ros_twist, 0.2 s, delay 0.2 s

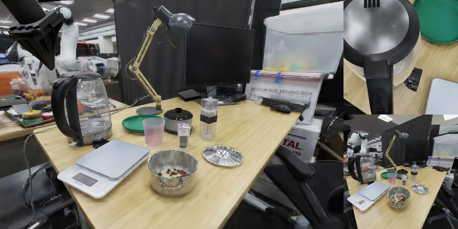R 334 111 268, 49 29 -82, 54 -84 3, 0. Camera 229 -404 292, 69 65 -32, 69 -73 2

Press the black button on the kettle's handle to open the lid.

twist: {linear: {x: -0.001, y: 0.030, z: -0.005}, angular: {x: -0.03, y: 0.08, z: 0.14}}
gripper: {position: 0.000}
